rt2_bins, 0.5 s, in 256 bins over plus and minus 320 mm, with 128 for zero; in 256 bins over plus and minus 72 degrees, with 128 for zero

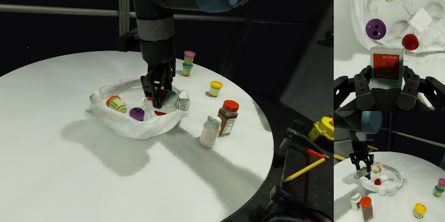R 539 90 125, -12 -16 -98, 19 -97 13, 55. Camera 299 457 383, 42 -70 -57, -80 -58 12

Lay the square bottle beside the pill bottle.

0 89 140 107 160 121 164 211
